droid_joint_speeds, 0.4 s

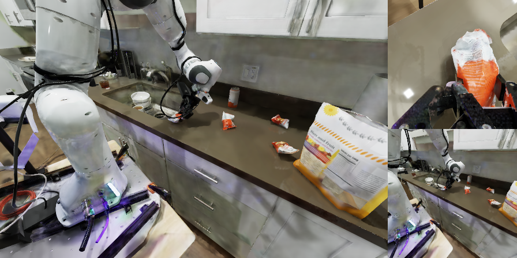R joints 0 24 5 -120 25 117 13, 457 130 31, -42 37 -83, 44 88 16, 41. Camera -8 -485 481, 56 60 -57, 73 -68 0

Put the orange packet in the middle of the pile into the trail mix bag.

[-0.09, -0.64, -0.18, -0.39, -0.13, 0.19, -0.28, 0.99]
